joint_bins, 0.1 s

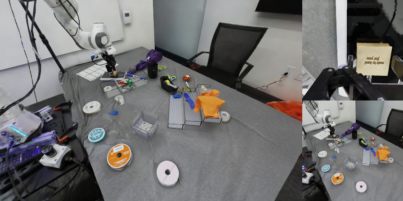R joints 5 41 21 -109 -25 146 80, 558 263 42, -1 0 -100, 64 77 -1, 66. Camera 308 -656 537, 40 62 -68, 81 -58 -6

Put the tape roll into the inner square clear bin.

123 121 131 122 134 127 125 192
